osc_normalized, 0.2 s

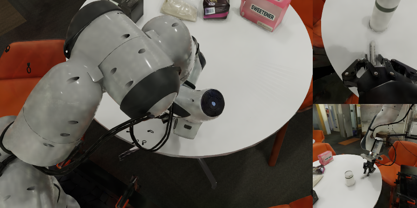R 484 -65 21, 21 45 -87, 90 -44 -1, 46. Camera -85 -378 1162, 42 28 -86, 56 -83 0

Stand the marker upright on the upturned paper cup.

[0.000, 0.000, 0.000, 0.000, 0.000, 0.000, -0.05]
